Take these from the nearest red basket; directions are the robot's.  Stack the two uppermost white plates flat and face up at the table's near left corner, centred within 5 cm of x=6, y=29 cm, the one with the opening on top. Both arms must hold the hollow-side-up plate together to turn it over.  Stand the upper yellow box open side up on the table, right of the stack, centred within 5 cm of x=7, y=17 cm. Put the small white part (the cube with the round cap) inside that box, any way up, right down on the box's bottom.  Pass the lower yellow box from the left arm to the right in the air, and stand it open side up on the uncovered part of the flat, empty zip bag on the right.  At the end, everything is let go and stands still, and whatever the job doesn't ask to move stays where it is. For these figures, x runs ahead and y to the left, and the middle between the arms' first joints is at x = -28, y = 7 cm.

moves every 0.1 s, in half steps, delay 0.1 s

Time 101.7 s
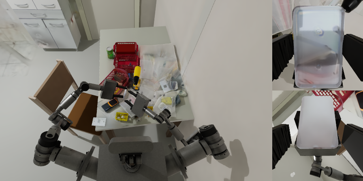C559 R484754394430519569466576444071e591774309 L479760405589544508533424556067e368742345

hold
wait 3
R498500500e498500502
R494504502e498498506
R494506502e500498508
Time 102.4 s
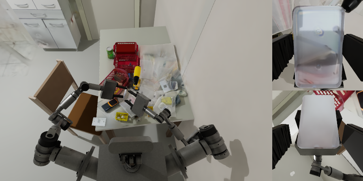C559 R484754394430519569467576444071e592774310 L479760405589544508533424556067e368742345

R498502502e500500506
R498500500
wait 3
R494502506e497498512
R481504517e491494526
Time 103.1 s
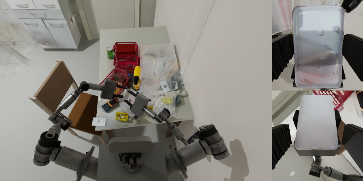C559 R483755395430519568466576444071e591773312 L479760405589544508533424556067e368742345

R479504519e489494526
R490500510e495496512
hold
hold
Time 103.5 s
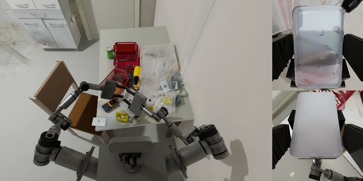C559 R480755397430519568466576444071e590773315 L479760405589544508533424556067e368742345

hold
hold
R500500500500500500460
R500500500500500500460
R500500500500500500460
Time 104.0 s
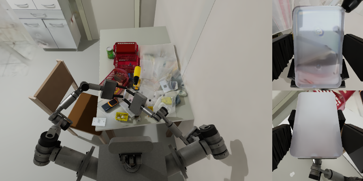C559 R480755397430519568466576444067e590773315 L479760405589544508533424556067e368742345

R500500500500500500460
R500500500500500500460
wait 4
R502500500501492488490 L500500500501492488490
R502500500501484478490 L500500500503484478490
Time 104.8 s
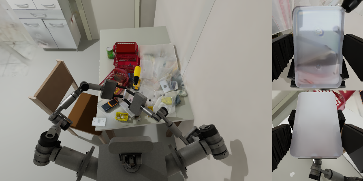C559 R480755397429522567471577443067e591771319 L479760405591541510529423557067e367745342

R500496504503482476490 L498504498501484476490
R500494502503484476490 L498506498501484476490
R500494502503484476490 L498504498501484476490
R498494502503482476490 L498504496501484476490
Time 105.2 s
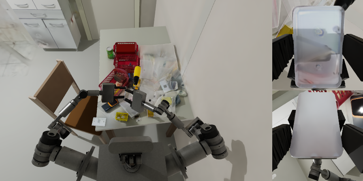C559 R480755397426535558493581442067e594765333 L479760405595523522506419559067e366754331

R500494504503482476490 L498504498501482476490
R500496502503482476490 L498504498501482476490
R500496502503482476490 L500504498501484476490
R500494502503484476490 L500504498501484476490
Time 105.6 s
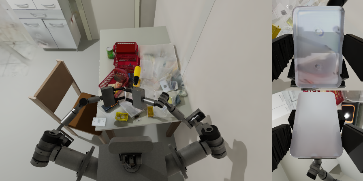C559 R480755397426548548516581444067e594757346 L479760405593505535483419557067e371763318

R498494502505484476490 L500502498503482476490
R498494502503482476490 L500502498503482476490
R498496502501490488490 L498502500501490486490
R498496502e494500498 L500502500
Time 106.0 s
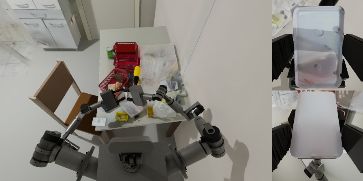C559 R480755397430559541535578448067e591751354 L479760405588490546464423552067e378770308

hold
hold
hold
hold
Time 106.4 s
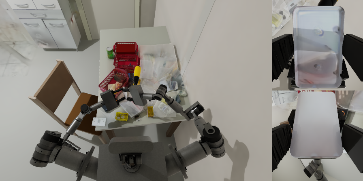C559 R480755397430559541535578448067e591751354 L479760405588490546464423552067e379770307

L500500500500500500514
L500500500500500500506
hold
hold
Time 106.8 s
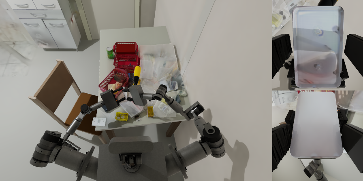C559 R480755397430559541535578448067e591751354 L479760405588490546464422552075e379770307

hold
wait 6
L482500493e490500492
L453502478e477504469
L449506476e478504463
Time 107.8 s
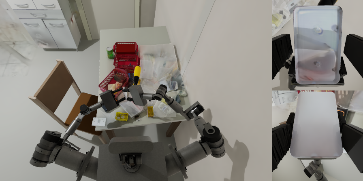C559 R480755397430559541535578448067e591751354 L476760404588490546464423552074e379770305

L474506491e491502482
L494500500
hold
hold
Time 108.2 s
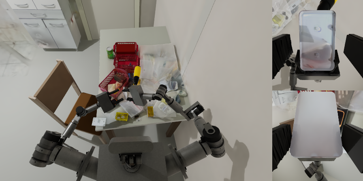C559 R480755397430559541535578448067e591751354 L471761402588490546464423552074e376771301

hold
L500502496500502502500e498498502
L503502486498508504500e494498502
L501506472494514506500e492498504
L498512460490520510500e488496503
L494520452485524513500e486496505
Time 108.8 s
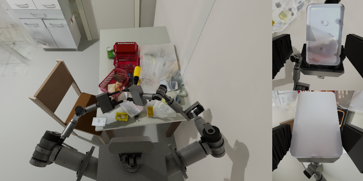C559 R480755397430559541535578448067e591751354 L471763395593497536474424560074e374770302

L486532447481524519500e486494505
L474544447477522527500e484494505
L458556446473520533500e480494507
L442566449468516539500e480492507
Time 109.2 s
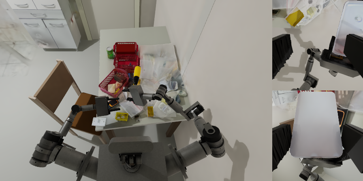C559 R480755397430559541535578448067e591751354 L467771384597517519497433574074e371769303

L424572455466508545500e480492507
L408572460464500546500e480492505
L395568465464494548500e480492507
L387560473466488549500e482490509
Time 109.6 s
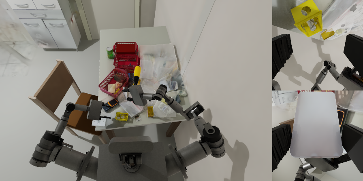C559 R480755397430559541535578448067e591751354 L446789372583556503521465591074e366767304

L385550479468482547500e482492507
L389538481472478543500e484492505
L399526483476478537500e486494503
L415518486481480531500e490494504
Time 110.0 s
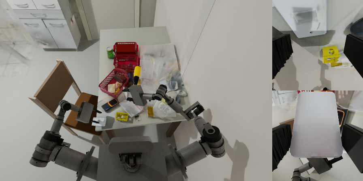C559 R480755397430559541535578448067e591751354 L422799367559581497513493599074e363766305

L436510491487484523500e492496504
L464504494493490512500e496498500
L490500500e498500498
hold
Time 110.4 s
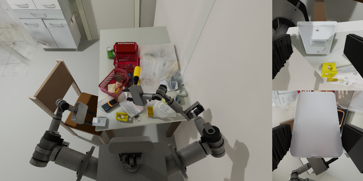C559 R480755397430559541535578448067e591751354 L413800366550586497506501600074e362765306

hold
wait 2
L504512498e504504492
L516536495500498500500e513510479
L518540493e513512477
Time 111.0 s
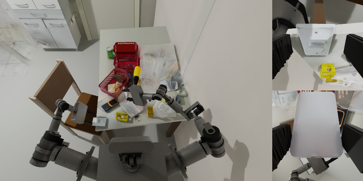C559 R480755397430559541535578448067e591751354 L413803366550587498504500600074e362766305

L510520492e507506488
L502504498
hold
hold
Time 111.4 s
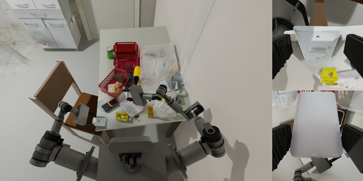C559 R480755397430559541535578448067e591751354 L415805365550587498504500600074e364767303

hold
L504504500e502502496
L512514499e506504494
L512516499e506504494
L506508498e504502496
hold
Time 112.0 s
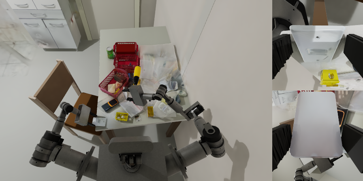C559 R480755397430559541535578448067e591751354 L416808365550587498504500600074e364767302

hold
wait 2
L502504498e500500498
L508514498e504504494
L508516498e506504494
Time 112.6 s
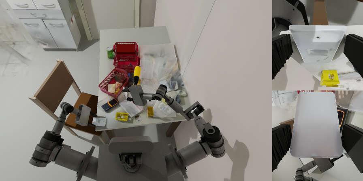C559 R480755397430559541535578448067e591751354 L417809365550587498504500600074e365767302

L504508498e504502496
hold
hold
hold
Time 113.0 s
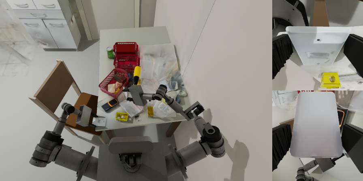C559 R480755397430559541535578448067e591751354 L418810365550587498504500600074e365768301

hold
L500500500500500500460
L500500500500500500460
L500500500500500500460
L500500500500500500460
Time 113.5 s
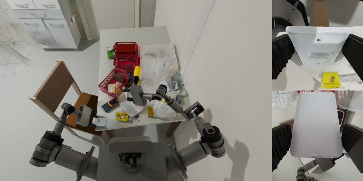C559 R480755397430559541535578448067e591751354 L418810365550587498504500600070e365768301

L500500500500500500460
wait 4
L506486502e502500508
L520446511498500496490e511496533
L533402517496500492490e519492561
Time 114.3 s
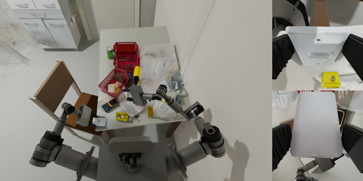C559 R480755397430559541535578448067e591751354 L420806365551586496505502600070e367767306

L535370518498500494490e528484583
L530358511e534476594
L520362505504502500490e536470594
L506382500506502502490e532466584
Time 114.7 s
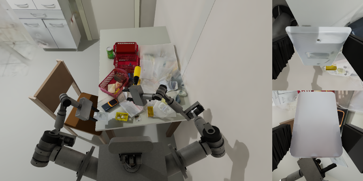C559 R480755397430559541535578448067e591751354 L426777366552585494505504600070e373763321

L498412500508500504490e527468565
L498450502506500504490e516480539
L500480502e505490516
L500494502
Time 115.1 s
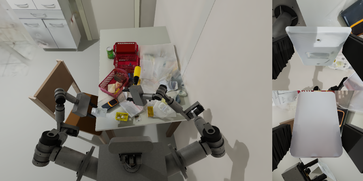C559 R480755397430559541535578448067e591751354 L426765366550586497505500600070e377759332

hold
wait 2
R500500500502498498490e500500500
R496502498e498500500
R492506496504494496490e496500500
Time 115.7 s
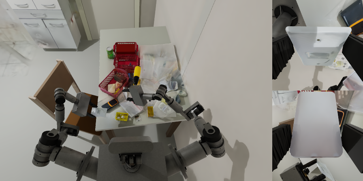C559 R480755397430559540536578449067e590751354 L426765366550586497505500600070e377759332

R488510493508488494490e494500500
R484512493508486492490e492500500
R482514491510484490490e486500499
R478516489515480489490e486500499
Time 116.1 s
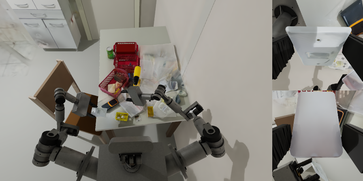C559 R477758396430560537545579458067e589751353 L426765366550586497505500600070e377758332

R477520487515478489490e484500499
R475522485517476489490e484500497
R473524483519474487490e482500497
R473524481519472485490e478500497
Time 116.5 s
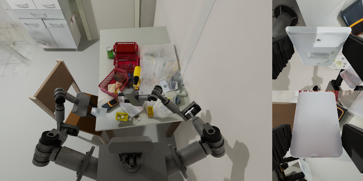C559 R472763393429562532559578479067e585751353 L426765366550586497505500600070e377758332

R471526479521470485490e478500497
R469528479523468487490e480500497
R469530477523466487490e480500497
R469530477523466485490e476498497
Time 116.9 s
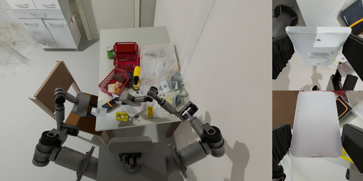C559 R465769388429565525569572508067e581751352 L426765366550586497505500600070e377758332

R469530477525466487490e476498497
R467530475527464487490e478500495
R471532475527464487490e476498495
R471530473525464489490e476498495
